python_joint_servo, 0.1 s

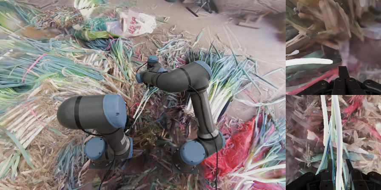R joints -60 -132 -88 -56 100 -124, 612 -18 150, -18 9 -98, 46 89 0, 22. L joints -84 -93 -159 -31 91 121, 201 163 134, -21 0 -98, -88 43 19, 1. Camera -196 -19 1244, 55 4 -83, 5 -100 -1
right.servo_j([-1.048, -2.308, -1.543, -0.982, 1.743, -2.171])
right.gripper.move(0.022)
left.servo_j([-1.463, -1.615, -2.768, -0.536, 1.590, 2.106])
left.gripper.move(0.001)

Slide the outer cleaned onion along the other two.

right.servo_j([-1.046, -2.323, -1.541, -0.967, 1.743, -2.167])
left.servo_j([-1.461, -1.657, -2.789, -0.467, 1.588, 2.102])
left.gripper.move(0.000)
